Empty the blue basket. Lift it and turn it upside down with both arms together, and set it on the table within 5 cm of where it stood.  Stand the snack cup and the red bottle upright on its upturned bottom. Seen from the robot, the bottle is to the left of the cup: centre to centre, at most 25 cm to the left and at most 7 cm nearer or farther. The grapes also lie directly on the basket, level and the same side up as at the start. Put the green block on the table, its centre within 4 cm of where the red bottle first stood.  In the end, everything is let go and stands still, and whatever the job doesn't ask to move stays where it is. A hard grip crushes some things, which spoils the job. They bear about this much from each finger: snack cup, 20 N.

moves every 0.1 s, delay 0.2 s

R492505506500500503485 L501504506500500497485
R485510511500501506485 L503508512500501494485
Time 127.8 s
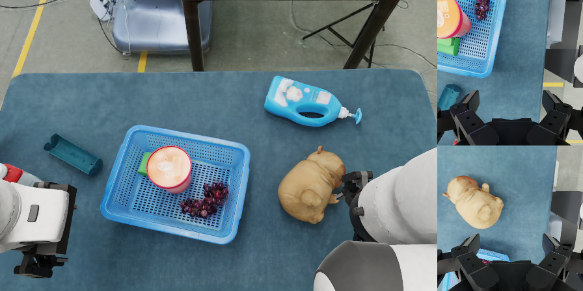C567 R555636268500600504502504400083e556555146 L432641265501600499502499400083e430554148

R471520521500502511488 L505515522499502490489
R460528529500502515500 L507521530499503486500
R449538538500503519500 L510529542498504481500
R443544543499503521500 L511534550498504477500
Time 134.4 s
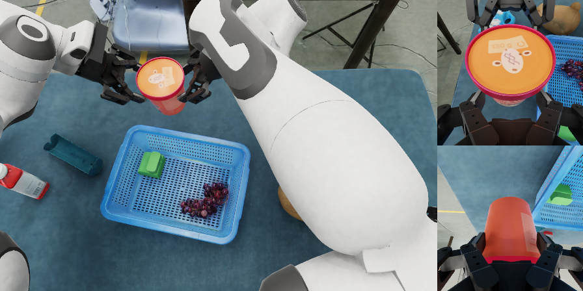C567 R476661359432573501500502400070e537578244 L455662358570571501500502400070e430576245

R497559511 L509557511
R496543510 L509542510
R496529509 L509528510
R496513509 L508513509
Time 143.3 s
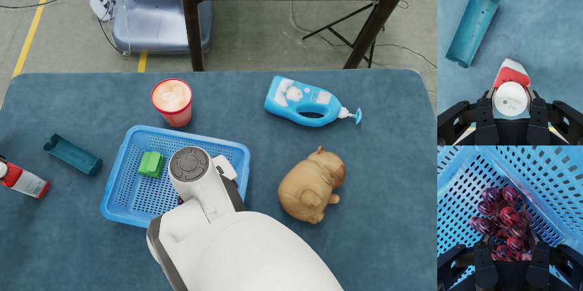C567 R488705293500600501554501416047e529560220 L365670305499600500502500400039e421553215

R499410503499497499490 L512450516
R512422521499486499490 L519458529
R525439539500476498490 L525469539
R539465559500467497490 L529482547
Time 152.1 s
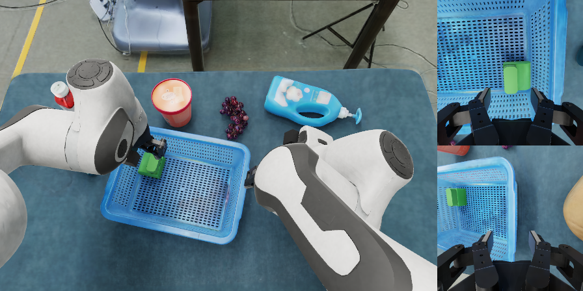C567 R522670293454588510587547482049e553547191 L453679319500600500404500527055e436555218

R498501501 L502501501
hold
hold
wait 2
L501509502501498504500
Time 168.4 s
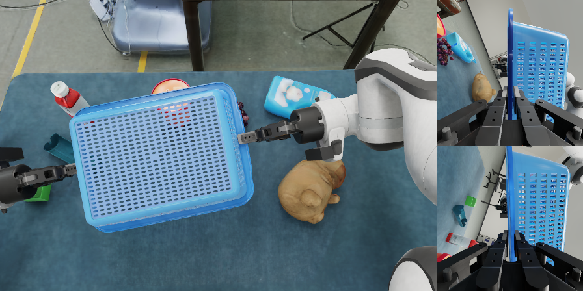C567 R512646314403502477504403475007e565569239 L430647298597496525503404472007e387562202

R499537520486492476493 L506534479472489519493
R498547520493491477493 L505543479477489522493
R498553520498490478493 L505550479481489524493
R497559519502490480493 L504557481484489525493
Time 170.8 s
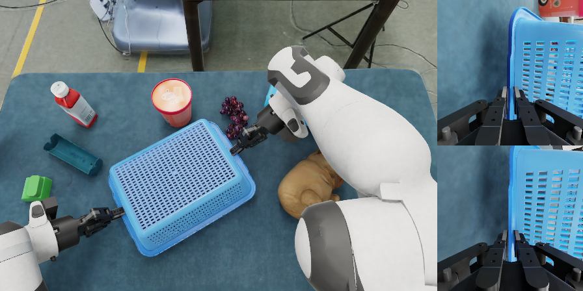C567 R509699327430558458450418471008e552592256 L434699284570557543549418529008e398558209

L502500499
L502499500
R499497500 L502499500
R499497499
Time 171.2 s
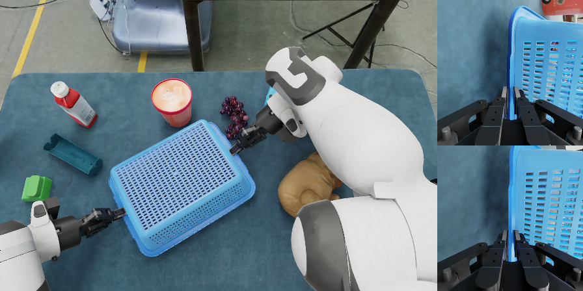C567 R509700328430558458450419470008e551594257 L434700284570558542550418529008e397558210

R499497499
R499497499
R499497499
R499497499
R499497499
R499498499
R499504499 L501505500
R498511499 L501512500
R498517499 L500518500
R498521499 L500522500
R497521501 L499522502
R496519502 L498519503
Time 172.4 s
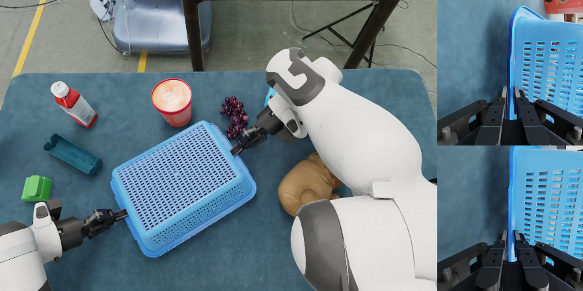C567 R510703327431558457450418472008e551595258 L435702283571557542548418531008e395560211

R498512504502500501527 L496512503502501501528
R500505505502501502527 L493505503502501502528
R505497508502501502527 L488498500502501502526
R509492509502500502518 L485492497502501502517
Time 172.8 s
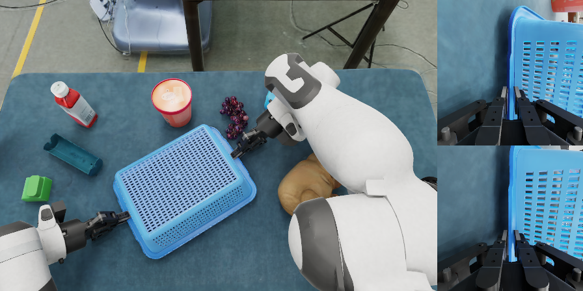C567 R510706327431558457449418472017e551597259 L435706283571557542548418531018e391563213

R511486509502500502510 L483482495502500501507
R512483507 L480474494
R514474505 L477456493501499503500
R515465504 L476442491500500504500
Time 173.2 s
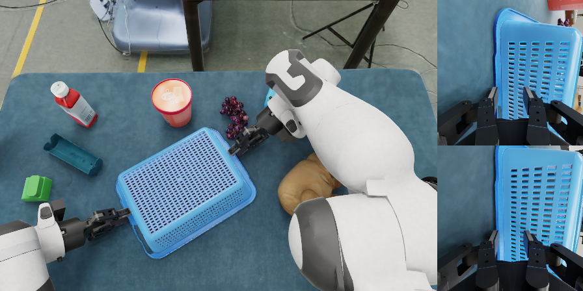C567 R510703329430557457451418470035e552597258 L434701284573554542547416527035e395560210

R515454506503499500500 L481441507507510508535
R514447509506498500500 L485447523514518513535
R508451516515493500535 L492463544522527515531
R502458521523488501535 L498474562528533515522
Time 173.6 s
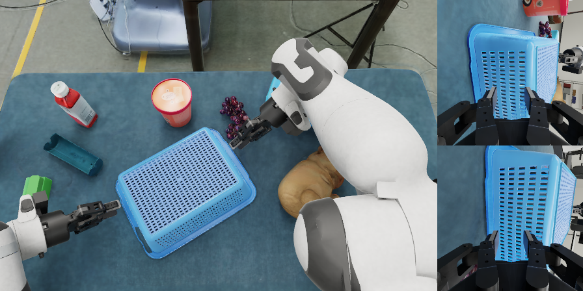C567 R511693332429557459452418468035e553593257 L432687287575553539551416516048e404554207

R496472525530484501532 L501483575533536513513e461525532
R490485528535482501523 L502490583536538511500e451536542
R487494531538481501514 L501497586536538510500
R486497532538480501505 L498502588536538509500
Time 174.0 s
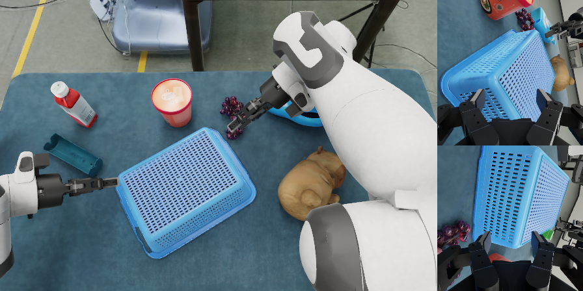C567 R509680340431564465460427444065e552588254 L435677305578558524562427471070e405556211

R488496533539480500500 L496503590536538509500
R489495534539480500500 L495503592537538509500
R490493534539481500500 L496502591536538508500
R491492534538481500500 L496501590535538508500
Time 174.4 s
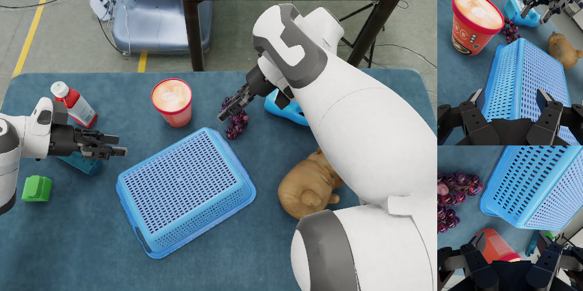C567 R500678351433572480479456413070e549586253 L439674331577563509544457421070e396569226

R493493530534483500500 L493502580531534507500
R495493527531485500500 L491503572527530506500
R498495521525488500500 L487505559522523504500
R500496518520491500500 L485506549518519503500
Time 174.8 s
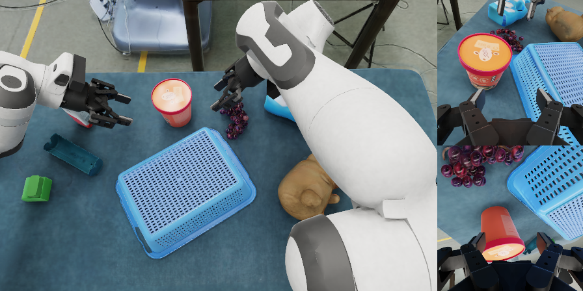C567 R495676359433574491493482402070e547586253 L442672350573568502517484403070e394580238

R503497512514494500500 L482507534512512502500e505531522
R505498509509497500500 L480508522507506501500
R506499506506499500500 L480508513504502500500
R507499505505499500500 L480507508503501500500
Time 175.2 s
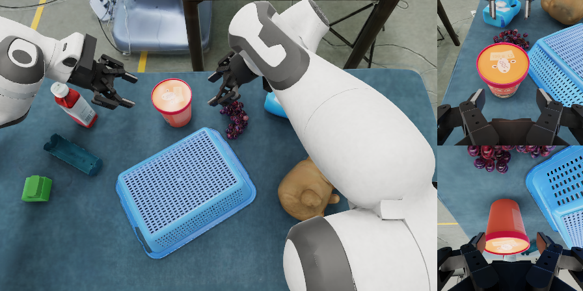C567 R493675362433574496501495400070e547586252 L443672360571570499502497400070e396589246

R507500505505500500500 L480506506
R507500505505500500500 L480506505
R506500503503500500500 L483505504
R505500500 L490504502
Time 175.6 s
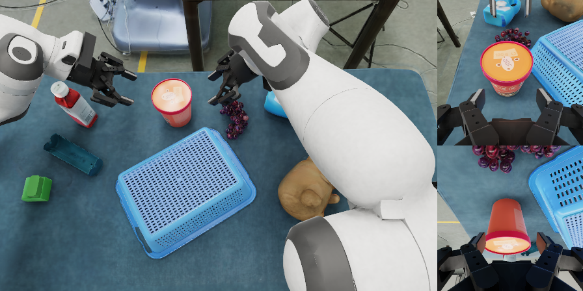C567 R494675363433575498501498400070e547586252 L440673362571570500501499400070e397591247

R504501498 L496502500
R502502497
R501502497
R500501497 L501498499
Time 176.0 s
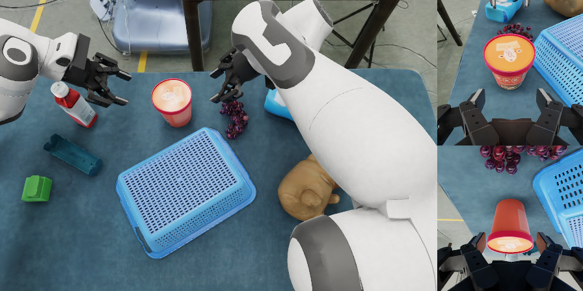C567 R495674364433574499501500400070e548586253 L438674362571571501501500400070e396592248

R500499498 L501498499
R501499499 L500498499
R501499499 L500498499
hold
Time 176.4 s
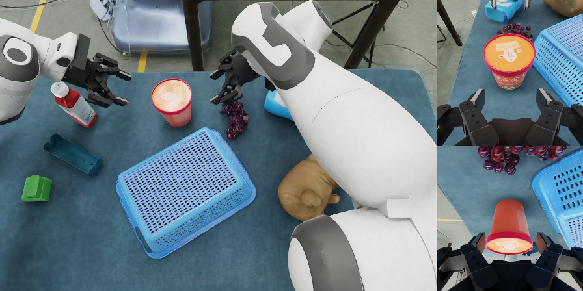C567 R495675363433574499501500400070e548586253 L438674362571571501501500400070e396592248

hold
hold
hold
hold
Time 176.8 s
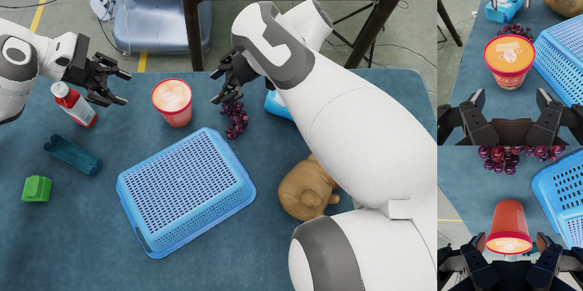C567 R495675363433574499502500400070e548586252 L438674362571570501501500400070e396593248

hold
R493508501 L507509499
R486515502 L513517500
R473529504 L524530501
R462541507 L533542505
R459547508 L537546507
R459548510 L538545507
R466537512 L531535507
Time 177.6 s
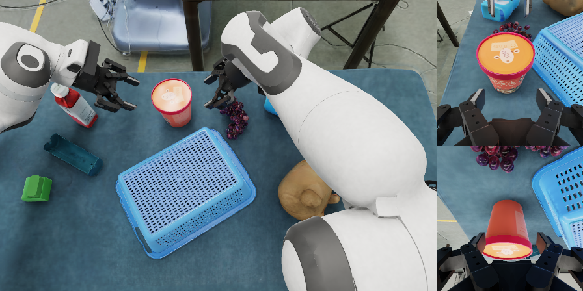C567 R487682361434575498502500400070e545588254 L445682361572570499500498400070e397595250

R472525515 L523525507502498502500
R477514516501502502500 L517515507502498502500
R479508516501502503500 L514509507502498502500
R482505514500501503500 L511507505
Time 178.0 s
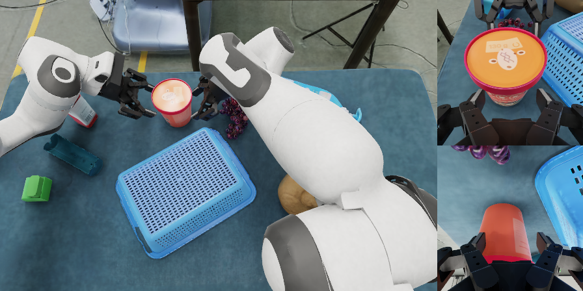C567 R479692361435576498503499400070e542593256 L454691362572569499500499400070e399599252

R485505512 L510507505
R487497511 L508499504
R488489510 L507491504
R488476509 L507477504
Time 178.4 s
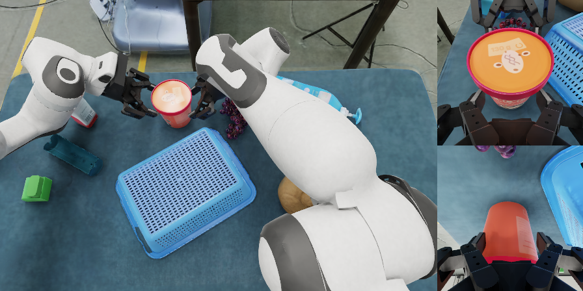C567 R478692362435576499502500400070e541595256 L455691362572570500500499400070e400599253

R488464507 L507464503
R489449504 L505447502
R490438500 L504435500
R491430496 L505428497
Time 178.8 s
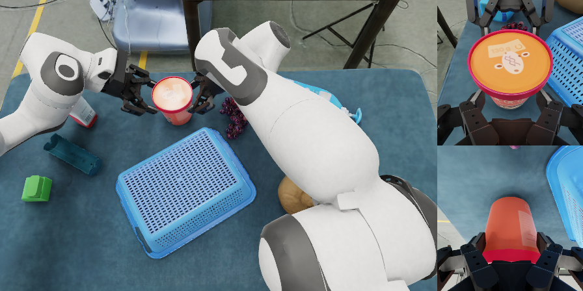C567 R477685364434575501501502400070e541592255 L455685364571570501500501400070e401596252

R493428494 L507426494
R496438478 L510437478
R499450462 L513448462497498499500
R501471442497499501500 L515469442497498499500e509440456
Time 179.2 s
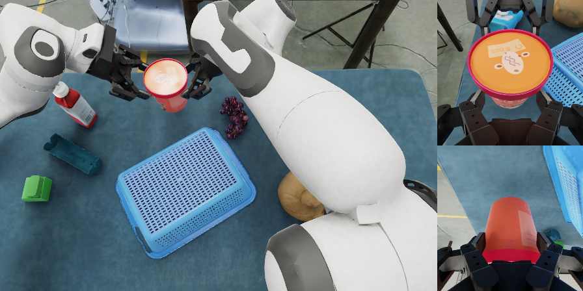C567 R476664364434575501501503400070e542584250 L454664364570571502500502400070e401587246

R502487427496499501500 L516486428497499500500e512437448
R502496420497500502500 L516497420
R501499418 L514502418
R501498417500500503500 L513504418501498502500
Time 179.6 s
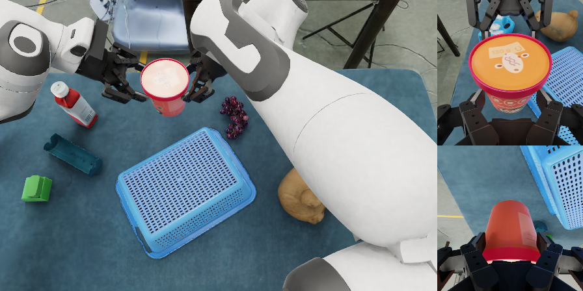C567 R480658350435576499502500400070e544571240 L458656349572569499499499400070e402574236

R500496418501500503500 L513503418501497503500
R500494420501500504500 L512503419502497504500
R499493421502501504500 L511502421502497504500
R499493424502501504500 L511502423503497505500
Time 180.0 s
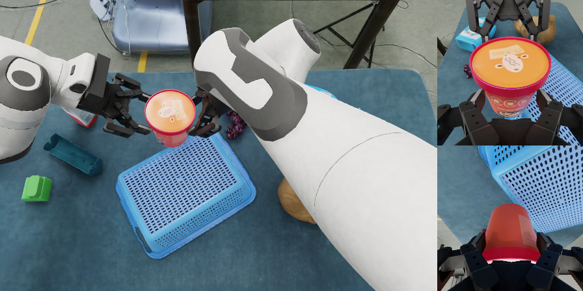C567 R483660328436577497502498400070e546559225 L462657327574567498499498400070e408560222

R498492425502501504500 L510502425503497505500
R497491434502501504500 L508500434502497505500
R495489443502501504500 L507498443503497506500
R494488457502501504500 L506496457503498505500
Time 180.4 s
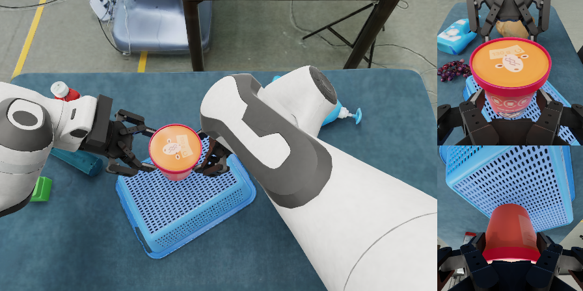C567 R487661306436577497502498400070e548551210 L466658305574567498499497400070e423551208

R492487467502501504500 L505494467504498504500e557496456
R490487482502501505500 L504492482504498503500
R490488493502501504500 L504490493505498502500
R490489501502500504500 L504489501505498500500
